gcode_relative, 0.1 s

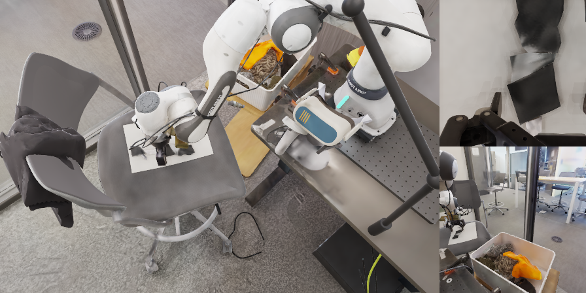R 626 -335 124, -2 -3 -100, 61 79 -4, 88. Camera 817 200 1218, -30 -34 -89, -76 65 0

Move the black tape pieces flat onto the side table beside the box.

G91 G1 X-0.1 Y0.2 Z-0.4
